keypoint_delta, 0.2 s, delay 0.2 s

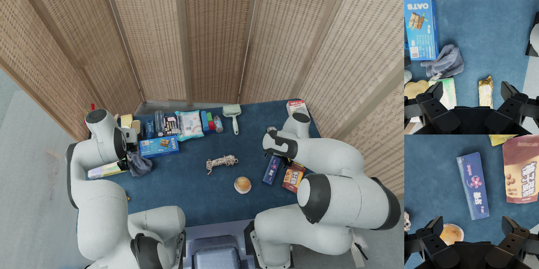R 336 1109 477, -10 98 -15, 79 -1 -62, 85. L -351 951 428, 2 100 -2, 18 -2 -98, 85. Camera 1253, -2 87 50, 100 3 0

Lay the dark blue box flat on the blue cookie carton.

R512557508489496473509498505 L468508480498502503496499503
